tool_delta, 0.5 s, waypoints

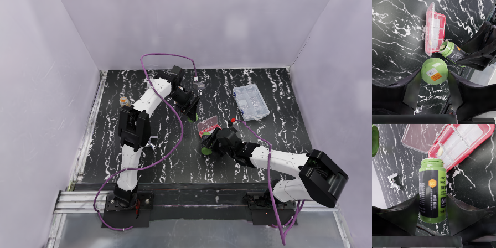R 88 884 399, -39 66 64, 74 64 -20, 49. L 16 826 517, 66 73 -15, 44 -55 -71, 48. Camera 952, -1 87 50, 100 2 0

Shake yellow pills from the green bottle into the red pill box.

R498502499501502503458 L500500500500500500456
